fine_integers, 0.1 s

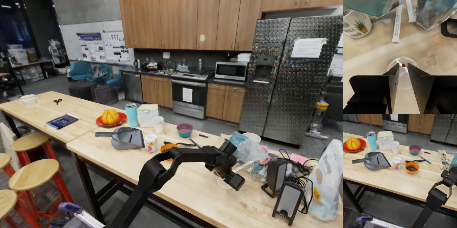R 515 -277 24, 49 -25 -84, -47 -88 0, 18. Camera -137 -335 660, 80 43 -42, 46 -89 -3
51541,-27663,2417,28029,-6974,8387,1761

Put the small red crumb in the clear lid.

51870,-26461,4328,28187,-6405,8550,1652
